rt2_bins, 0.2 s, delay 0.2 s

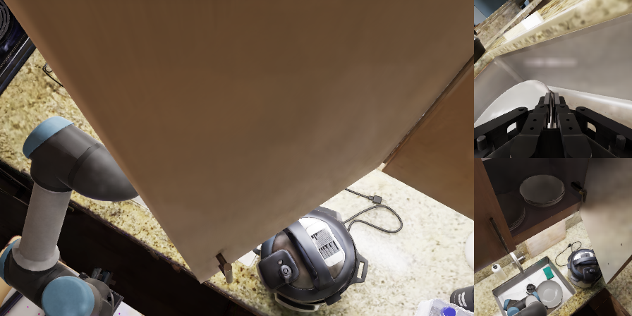R 381 -91 81, -54 -76 -37, -51 64 -57, 4. Camera 131 -411 1825, 26 15 -95, 51 -86 0

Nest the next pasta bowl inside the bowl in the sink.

0 128 128 127 128 128 128 254
